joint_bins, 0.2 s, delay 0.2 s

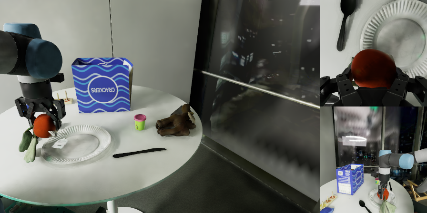R joints -175 -113 132 -108 -90 -16, 289 160 100, -1 0 -100, 36 -93 0, 66. Camera -57 -370 438, 84 33 -43, 39 -92 5

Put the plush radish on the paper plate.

123 132 130 122 128 123 80
